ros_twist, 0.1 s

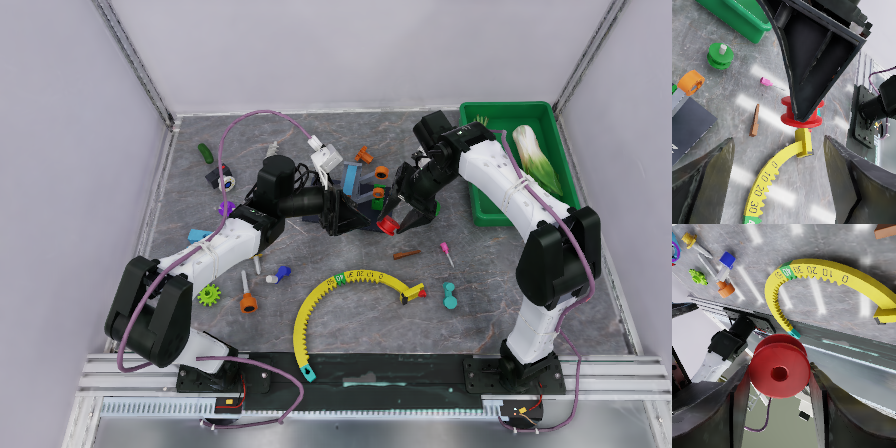R 277 -55 182, -8 54 -84, -34 -80 -49, 43. L 289 13 200, 24 -94 -22, -81 -32 49, 70. Camera -149 24 948, 48 4 -88, 1 -100 -4

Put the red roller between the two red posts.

right_twist: {linear: {x: 0.005, y: -0.003, z: -0.002}, angular: {x: 0.02, y: -0.02, z: 0.01}}
right_gripper: {position: 0.029}
left_twist: {linear: {x: -0.030, y: -0.032, z: -0.002}, angular: {x: 0.04, y: 0.07, z: -0.07}}
left_gripper: {position: 0.070}
